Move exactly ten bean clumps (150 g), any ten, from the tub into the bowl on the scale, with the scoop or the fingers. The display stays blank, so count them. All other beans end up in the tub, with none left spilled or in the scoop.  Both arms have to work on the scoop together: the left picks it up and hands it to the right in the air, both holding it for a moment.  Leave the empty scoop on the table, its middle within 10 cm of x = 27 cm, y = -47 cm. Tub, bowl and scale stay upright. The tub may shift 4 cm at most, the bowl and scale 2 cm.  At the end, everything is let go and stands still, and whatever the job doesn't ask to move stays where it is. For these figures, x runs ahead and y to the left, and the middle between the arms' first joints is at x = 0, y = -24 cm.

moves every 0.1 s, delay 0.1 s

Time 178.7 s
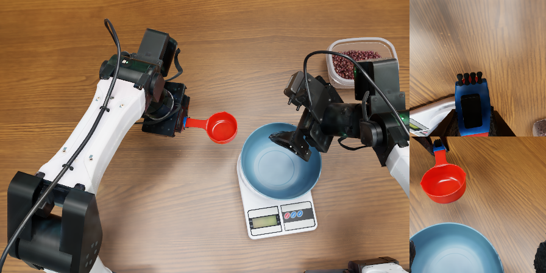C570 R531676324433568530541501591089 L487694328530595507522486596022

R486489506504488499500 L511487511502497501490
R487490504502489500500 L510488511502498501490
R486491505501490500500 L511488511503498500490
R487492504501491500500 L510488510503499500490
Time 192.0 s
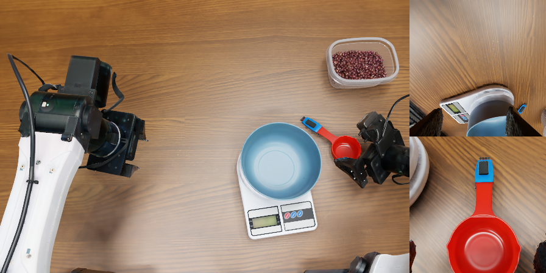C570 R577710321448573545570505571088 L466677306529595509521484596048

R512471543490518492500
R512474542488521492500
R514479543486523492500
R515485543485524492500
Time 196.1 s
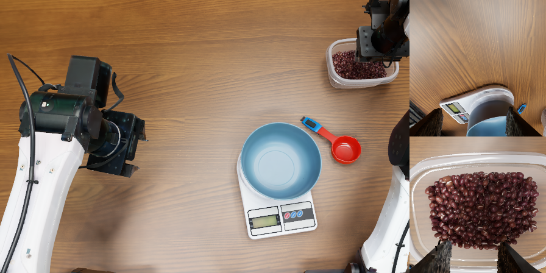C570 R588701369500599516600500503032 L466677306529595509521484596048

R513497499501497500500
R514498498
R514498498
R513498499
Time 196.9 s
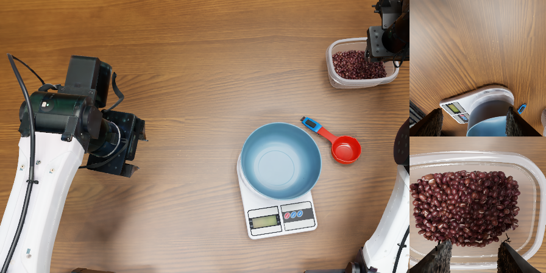C570 R593700368500599517600499504032 L466677306529595509521484596048

R504499500
R503500500
hold
hold
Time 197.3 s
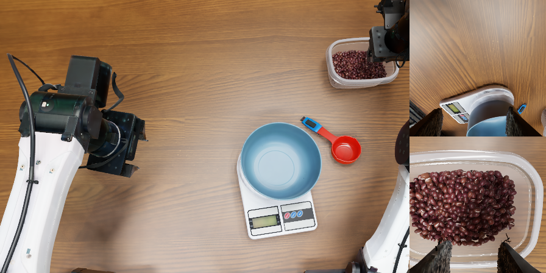C570 R594700368500599517600499505032 L466677306529595509521484596048

hold
hold
hold
hold
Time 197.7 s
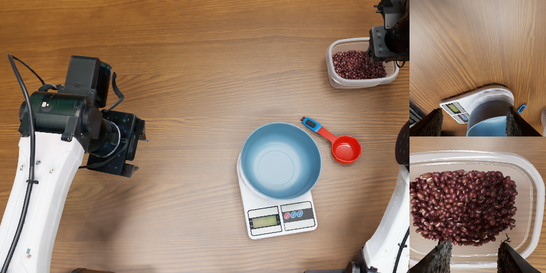C570 R594700368499599517600500506032 L466677306529595509521484596048

R496509500497500500500
R491518501494500499500
R487526501492500498500
R485527502492500497500
R487522501494501497500
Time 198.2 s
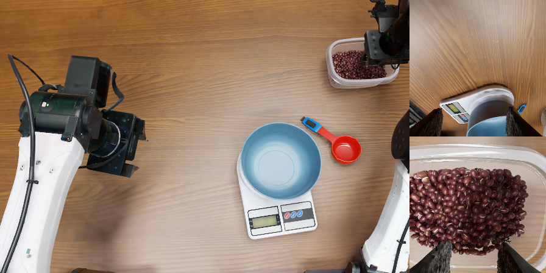C570 R591708368498600510600501507032 L466677306529595509521484596048

R493517499495502498500
R499513498496502498500
R500513498496502498500
R500512497497501498500
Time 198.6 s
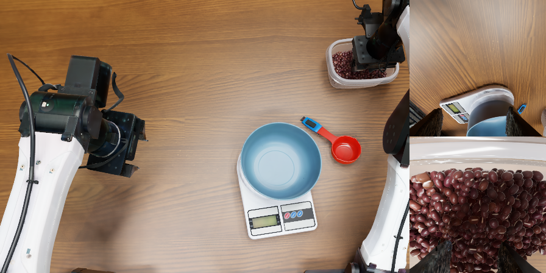C570 R589714368498600505600502507032 L466677306529595509521484596048

R500510497497501497500
R499508495497501497500
R499511494496501498500
R499513493496502498500
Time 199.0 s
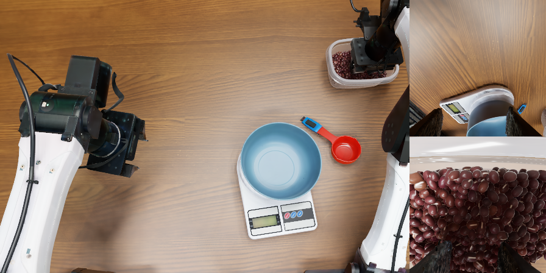C570 R589715368498600504600502507032 L466677306529595509521484596048

R499515492495502498500
R499515491495501498500
R499514491495501498500
R499514491495501498500
R499514491495501498500
R499514491495501498500
R499514491495501498500
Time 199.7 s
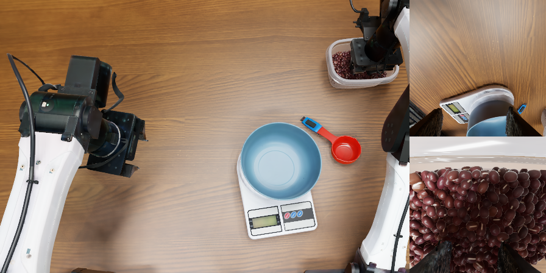C570 R589716368498600503600502507032 L466677306529595509521484596048

R500513492496501498500
R499511492496501498500
R499509493496501499500
R499508493496500499500
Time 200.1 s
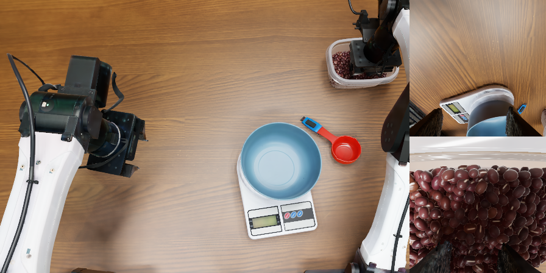C570 R589717368499600503600501505032 L466677306529595509521484596048

R499508493496500499500
R499508494497500499500
R499508494497500500500
R499508493496500500500
R499508493496500500500
R499508494497500500500
R499508494497500500500
R499508494497500500500
R499508493496500500500
R499508493496500500494
R499508494497500500494
R500508494497500500491
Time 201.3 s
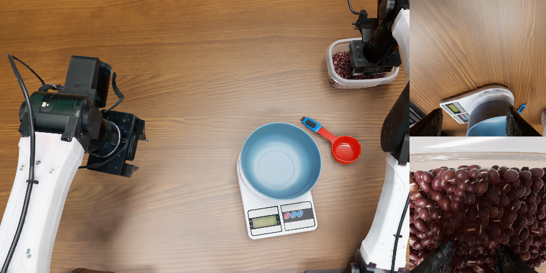C570 R589717368499600503600500505027 L466677306529595509521484596048

R500509493497500500493
R501508494497500499486
R500507494497500500489
R500506495497500500492
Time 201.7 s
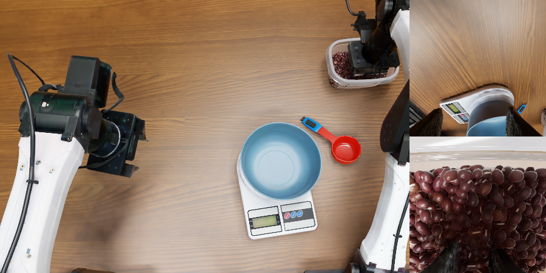C570 R589718367500600502600500506019 L466677306529595509521484596048

R500505495498500500492
R499491501501500500492
R500476506505500500490
R498462508508500499490
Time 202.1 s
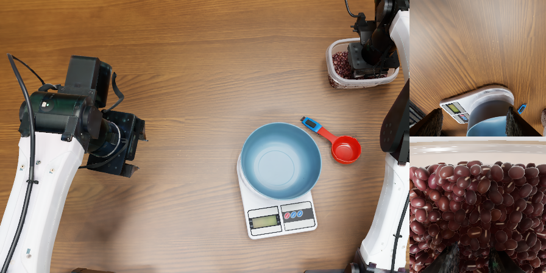C570 R589719367500600501600499506019 L466677306529595509521484596048

R496449510512500499490
R489439509516500501490
R482431508519500502490
R483437510518500502490
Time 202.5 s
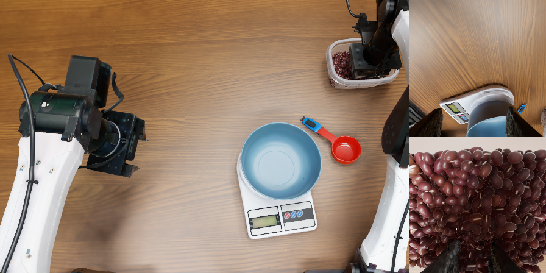C570 R588714365501600503600499505019 L466677306529595509521484596048

R487447512515500502490
R493460513513500502490
R495466512511500502490
R496465512511500502490
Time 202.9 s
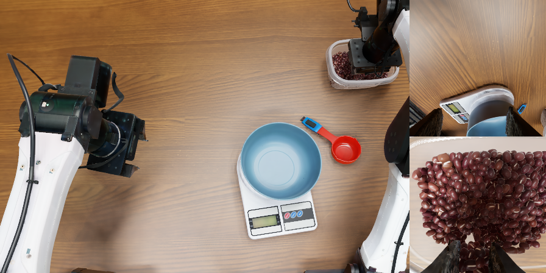C570 R586710364501600507600499506019 L466677306529595509521484596048

R496463513512500502490
R497465513511500501490
R498471511509500500490
R499482508506500500490
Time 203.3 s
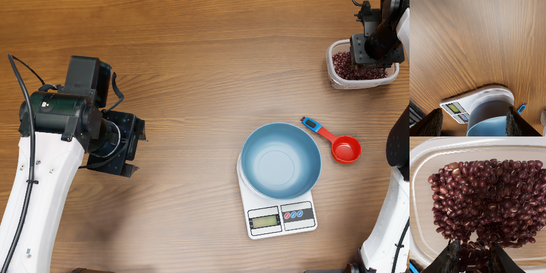C570 R585702366499599514600500505019 L466677306529595509521484596048

R499492505
R499497503
R500498502
R500499502
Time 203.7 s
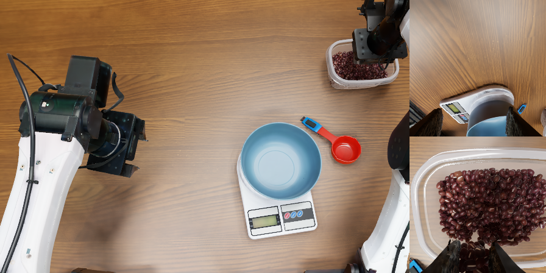C570 R585701367499599516600500505019 L466677306529595509521484596048

hold
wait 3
R491497490499497500490
R481494480498494499490
R473493470497491499490
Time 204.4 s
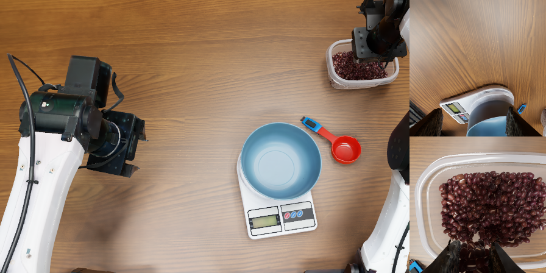C570 R583699366499598517600500507019 L466677306529595509521484596048

R471495466495489499490
R474499464494489498490
R475502463493489498490
R475503461493489498490
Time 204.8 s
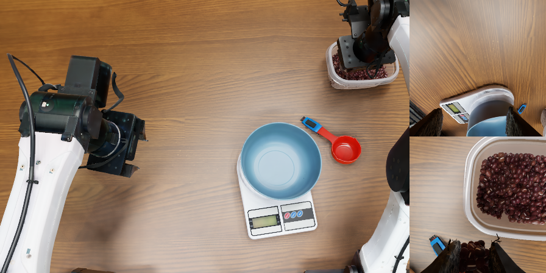C570 R572694358497599517599500517019 L466677306529595509521484596048

R476501462493489497490
R477501461493489497490
R477502461493489497490
R478503460492488497490
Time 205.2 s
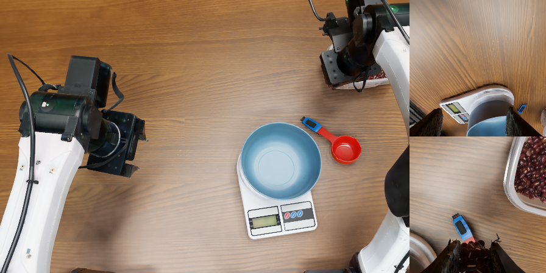C570 R562690348496599514596500528019 L466677306529595509521484596048

R478504460492488496490
R478505461493488496490
R478506461492487496490
R479507461492487495490
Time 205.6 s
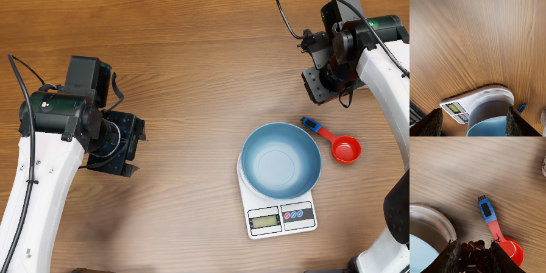C570 R552688338495599511592500540019 L466677306529595509521484596048

R480509461492486495490
R480511461492485495490
R481512461492484495490
R483519463492485495490
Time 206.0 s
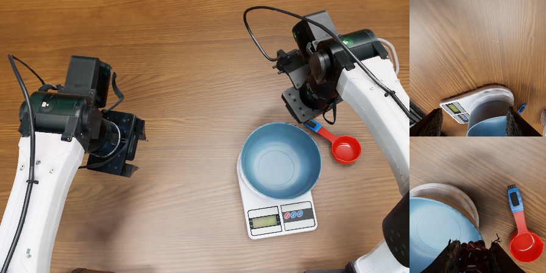C570 R542687328495600507584500553019 L466677306529595509521484596048

R485527465492487494490
R492538472493491495490
R496544479495495495490
R501548481495498495490
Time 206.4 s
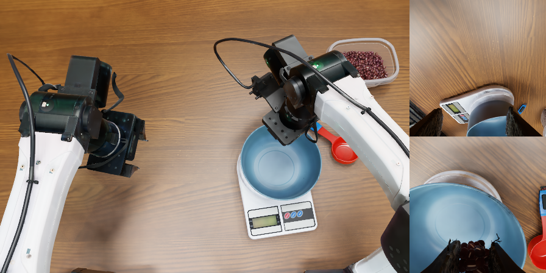C570 R535695320496600504578501563019 L466677306529595509521484596048

R502549482495500495490
R506537484495501495490
R509526486494501495490
R510519489494501495490
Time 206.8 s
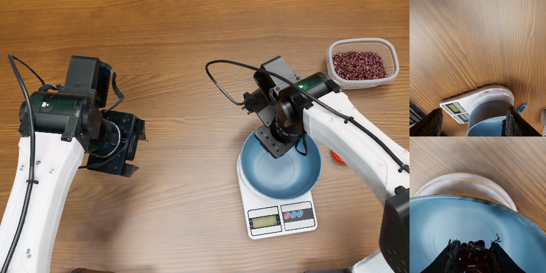C570 R533704318496600504577501564019 L466677306529595509521484596048

R509518490494501495490
R510518490494501495490
R510518490494500495490
R510515490494500495514
R510513490494500495514
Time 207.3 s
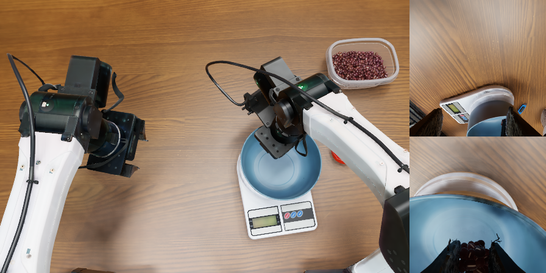C570 R533704318496600504577501563022 L466677306529595509521484596048

R511498494495500496510
R513485497495500496500
R514472507498500497500
R514465517
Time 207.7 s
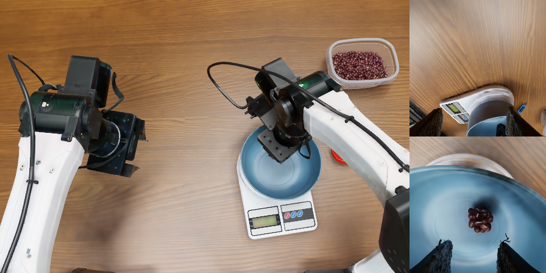C570 R535700316499600499578502562032 L466677306529595509521484596048

R522472524503504499500
R527482528503509500500
R533494530503512499500
R534502531502513499500
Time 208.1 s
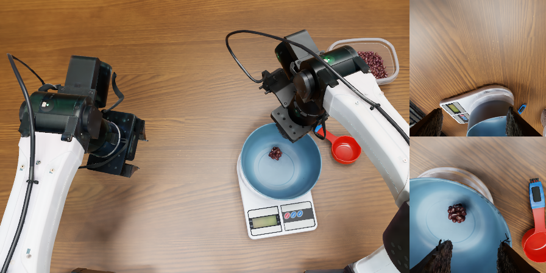C570 R542690325497600505584500555032 L466677306529595509521484596048

R535508530500513499500
R536509532501513499500
R536510531501512500500
R536510530501511500500
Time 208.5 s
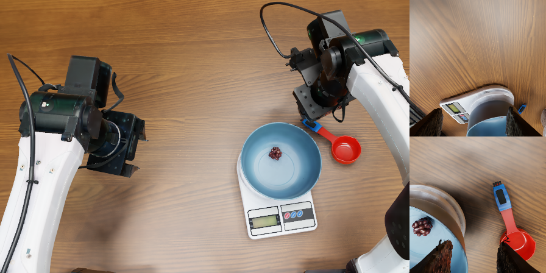C570 R553691335497600509591499541032 L466677306529595509521484596048

R536511529500510500500
R535512529500509500500
R535512529500508500500
R536513529500508500500
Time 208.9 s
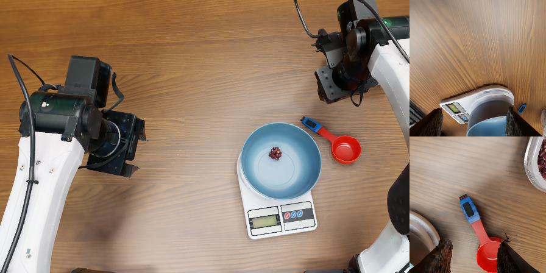C570 R565693345498599511596499529032 L466677306529595509521484596048

R536513529500507500500
R536514528500507501500
R536514527500507501500
R536514527500507501500
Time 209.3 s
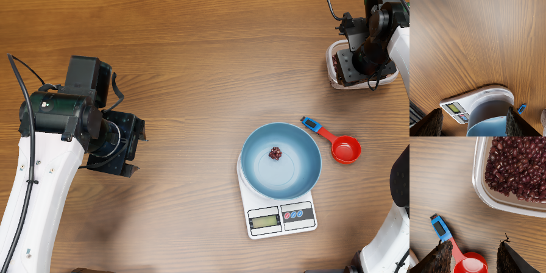C570 R576694354499599514598498519032 L466677306529595509521484596048

R533514526500507502500
R528514521500506502500
R523514515499505502500
R515512509498503502500
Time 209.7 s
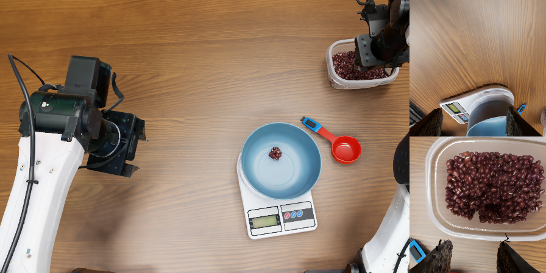C570 R586696363500598518599498511032 L466677306529595509521484596048

R513512508498502502500
R512512506497502502500
R513513506497503502500
R512514505497503502500
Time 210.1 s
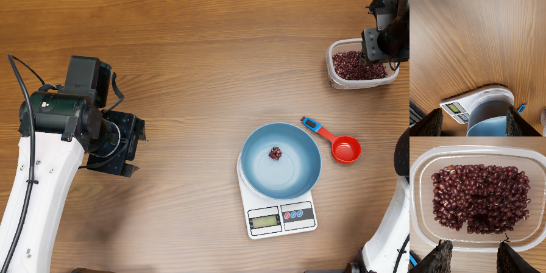C570 R589696366500598519600498508032 L466677306529595509521484596048

R511513504497502502500
R510513503497502502500
R510513503497502502500
R510513503497502502500
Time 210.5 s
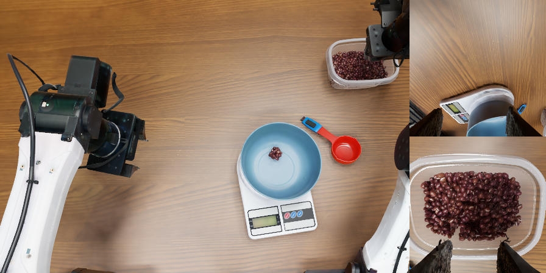C570 R592697368501598520600498507032 L466677306529595509521484596048

R508513501497502502500
R506513499497502502500
R504512498496501502500
R504512498496501502500
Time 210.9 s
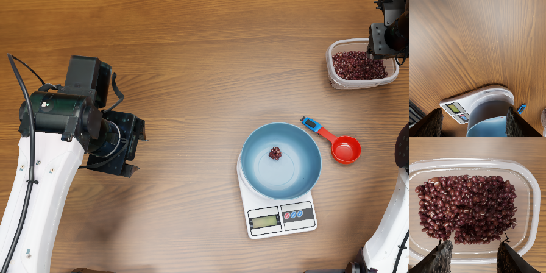C570 R593697369501598520600498506032 L466677306529595509521484596048

R504512499497501502500
R504513498497501502500
R503511498497501501500
R501507498
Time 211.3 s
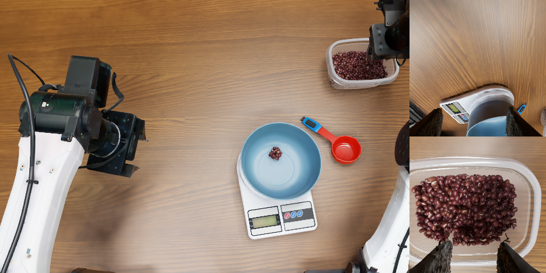C570 R594699369500598518600499505032 L466677306529595509521484596048

R500503499
hold
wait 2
R496510503497500500500
R492521506495500499500
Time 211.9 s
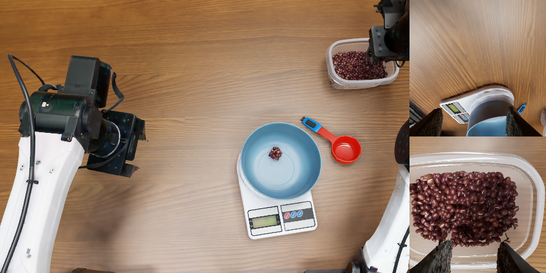C570 R594700368499599516600500505032 L466677306529595509521484596048

R488531508493500499500
R487533506491500498500
R488522505494499497500
R494516503497500497500
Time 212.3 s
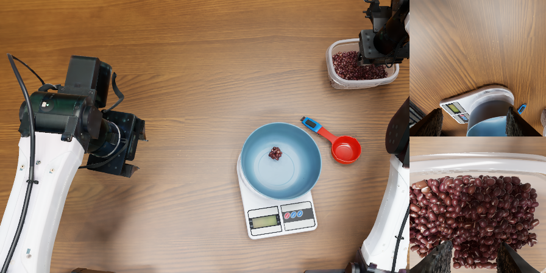C570 R590711370498600507600502505032 L466677306529595509521484596048

R499512500497500497500
R501513499497500498500
R500516498496500498500
R500514497496499498500
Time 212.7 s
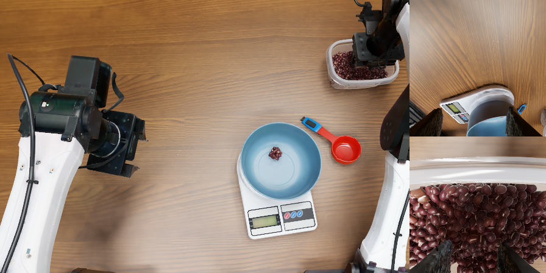C570 R590715370498600504600502504032 L466677306529595509521484596048

R500511497497499498500
R500508497498499498500
R499510495497499498500
R499513493496499498500
R499515492496499498500
R499515492496499498500
